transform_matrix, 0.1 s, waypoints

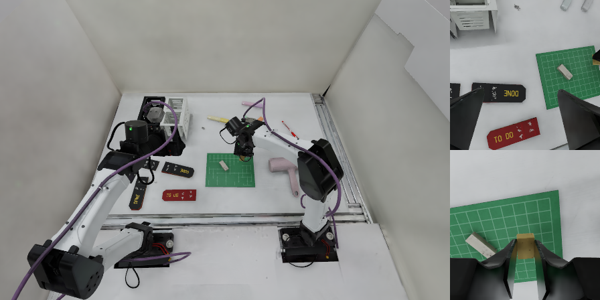R 342 -83 75, 43 -9 -90, -21 -98 -1, 19. L 311 195 218, 75 -34 -56, -25 -94 24, 88. Camera -110 19 852, 52 -3 -85, -4 -100 0
right matrix: 0.877 -0.215 0.429 0.342 -0.197 -0.977 -0.086 -0.083 0.438 -0.009 -0.899 0.075; gripper: 0.019
left matrix: 0.608 -0.247 0.754 0.311 0.042 -0.939 -0.341 0.195 0.792 0.239 -0.561 0.218; gripper: 0.088

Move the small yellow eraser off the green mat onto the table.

right matrix: 0.893 -0.200 0.403 0.381 -0.177 -0.980 -0.094 -0.095 0.413 0.013 -0.911 0.075; gripper: 0.007
left matrix: 0.608 -0.247 0.755 0.311 0.042 -0.939 -0.341 0.195 0.793 0.239 -0.561 0.218
